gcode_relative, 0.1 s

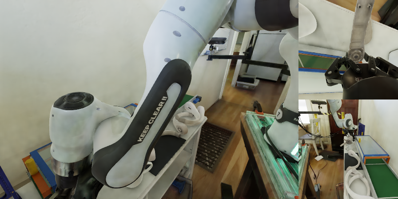R 629 405 64, 26 6 -96, 3 100 7, 63. Camera 318 571 514, 33 -85 -42, -93 -36 0

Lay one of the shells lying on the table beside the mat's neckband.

G91 G1 X0.1 Y-0.1 Z-0.5 A0.0 B0.0 C0.0 S23.9
